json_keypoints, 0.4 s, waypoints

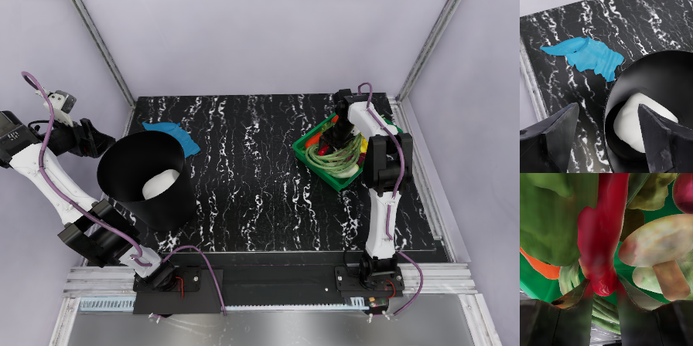R 435 -213 60, 11 9 -99, -80 -58 -14, 22. L 308 443 325, 82 -42 -38, -42 -90 10, 64. Camera -183 8 936, 52 1 -86, 0 -100 -2
{"right": {"points": [421.1, -222.8, 179.0, 451.4, -200.3, 63.1, 417.7, -224.8, 57.2]}, "left": {"points": [209.6, 493.4, 371.2, 290.7, 404.9, 329.5, 325.5, 480.5, 320.8]}}

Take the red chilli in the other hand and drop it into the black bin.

{"right": {"points": [404.1, -221.1, 235.1, 433.3, -202.7, 119.8, 418.4, -215.4, 115.7]}, "left": {"points": [218.7, 475.7, 369.7, 294.1, 380.0, 333.2, 335.0, 453.7, 323.0]}}
